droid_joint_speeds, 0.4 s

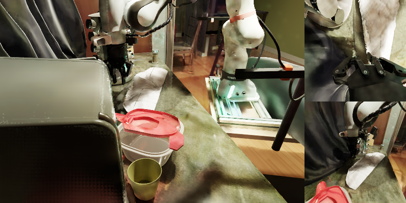R joints 16 15 12 -112 -4 128 -49, 534 283 90, 0 0 -100, -98 18 0, 40. Camera 262 1035 455, 14 -85 -51, -99 -16 -1

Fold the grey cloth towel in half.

[0.01, -0.16, 0.01, 0.06, 0.04, -0.22, -0.01, 0.31]
